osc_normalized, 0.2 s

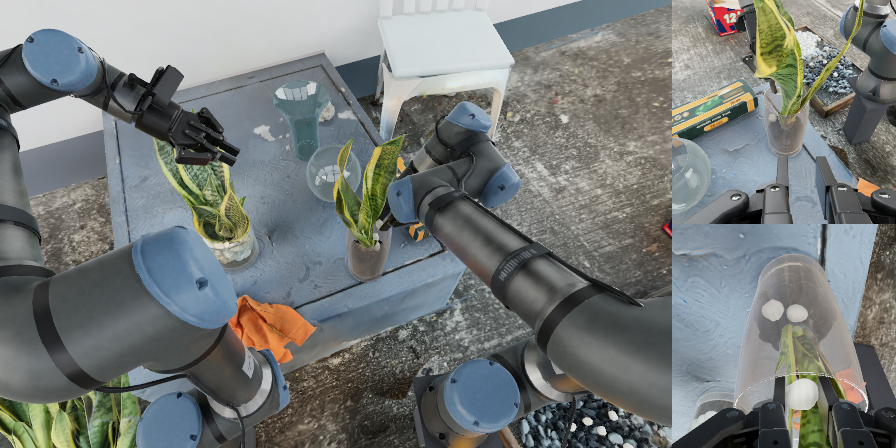R 389 -164 501, -11 49 -87, -97 -22 0, 24. L 443 143 708, -20 -78 -60, -97 24 2, 20. Camera -104 -25 1251, 55 -3 -83, -10 -99 -3

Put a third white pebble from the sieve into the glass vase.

[-0.004, 0.022, -0.041, 0.000, 0.000, 0.000, 0.91, 0.000, 0.000, 0.000, 0.000, 0.000, 0.000, 0.52]
